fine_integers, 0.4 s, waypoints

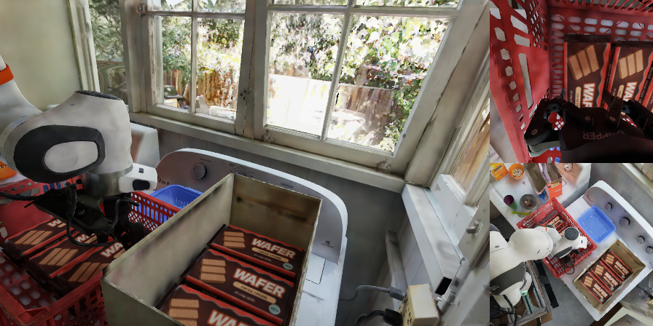R 379 67 62, -1 0 -100, -28 96 0, 88. Camera 240 -392 482, 70 60 -38, 68 -73 11
37931,6733,6236,4497,-30984,-19,8807

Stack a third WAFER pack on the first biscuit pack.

38084,6757,5878,4565,-31017,-30,8840
